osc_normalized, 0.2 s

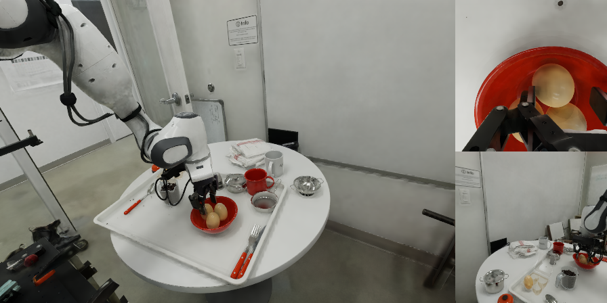R 563 -99 63, 0 0 -100, 100 8 0, 59. Camera 139 -559 585, 70 55 -46, 56 -82 -14

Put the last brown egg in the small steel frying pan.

[-0.016, 0.021, 0.196, -0.006, 0.001, 0.013, -0.37]
